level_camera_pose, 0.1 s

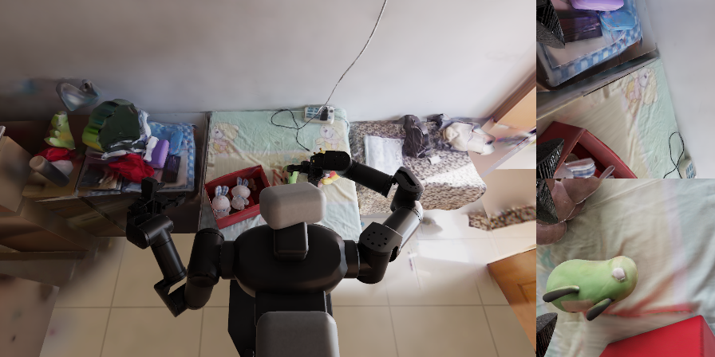R 134 1281 689, -26 91 34, -95 -30 8, 92. L -401 1160 561, 29 59 76, 92 3 -38, 92. Camera 1382, -1 89 46, 100 1 0
R534820422474591534405470508092 L400790390529559576592503462092

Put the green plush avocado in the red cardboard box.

R532821423478593531403476504092
